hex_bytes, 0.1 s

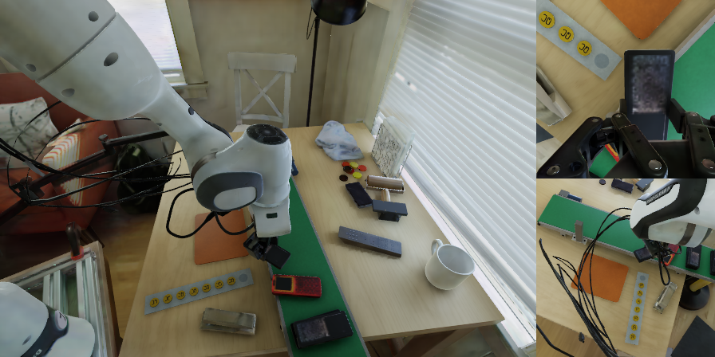R -13 578 364, -2 100 -1, 58 2 81, 50. Camera 679, -1 68 74, 100 2 0

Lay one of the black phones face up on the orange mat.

8A58178038017FC8C4A98
